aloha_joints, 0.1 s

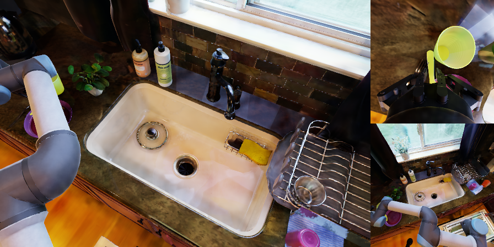R joints -121 -19 21 -99 -104 30, 828 -412 31, -3 -26 -96, -88 -46 15, 27. Camera -18 -148 805, 27 -47 -84, -88 -48 -1
[-2.113, -0.324, 0.360, -1.723, -1.816, 0.517, 0.31]

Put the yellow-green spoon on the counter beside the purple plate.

[-2.113, -0.317, 0.360, -1.727, -1.818, 0.516, 0.32]
